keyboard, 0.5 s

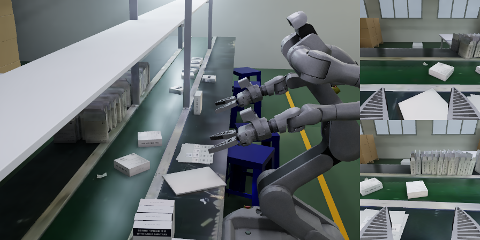R 194 660 2001, -92 39 8, 9 0 100, 119. L 128 650 1497, -93 36 11, 12 1 99, 119. Base. Camera 848, 0 34 94, 100 0 0

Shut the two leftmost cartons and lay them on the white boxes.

R> x1 L> x1 B 24 2 0.0
